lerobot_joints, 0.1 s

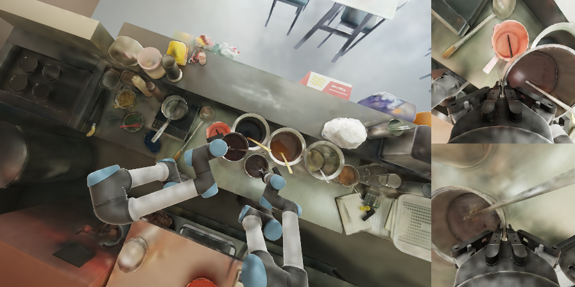R joints -186 -104 150 -138 -88 34, 287 -214 66, 3 3 -100, -64 -77 -4, 5. L joints -231 -109 116 -100 -90 -91, 332 135 292, 3 -4 -100, 64 -76 5, 5. Camera 252 135 1257, 12 4 -99, 35 -94 0
{"right_j1.pos": -185.5, "right_j2.pos": -104.1, "right_j3.pos": 150.1, "right_j4.pos": -137.6, "right_j5.pos": -87.9, "right_j6.pos": 34.4, "right_grip.pos": 6, "left_j1.pos": -231.0, "left_j2.pos": -109.3, "left_j3.pos": 116.3, "left_j4.pos": -100.0, "left_j5.pos": -89.9, "left_j6.pos": -90.9, "left_grip.pos": 6}

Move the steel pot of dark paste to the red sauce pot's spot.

{"right_j1.pos": -182.9, "right_j2.pos": -108.5, "right_j3.pos": 150.1, "right_j4.pos": -133.2, "right_j5.pos": -88.0, "right_j6.pos": 37.1, "right_grip.pos": 0, "left_j1.pos": -231.0, "left_j2.pos": -109.3, "left_j3.pos": 116.3, "left_j4.pos": -100.0, "left_j5.pos": -89.9, "left_j6.pos": -90.9, "left_grip.pos": 0}
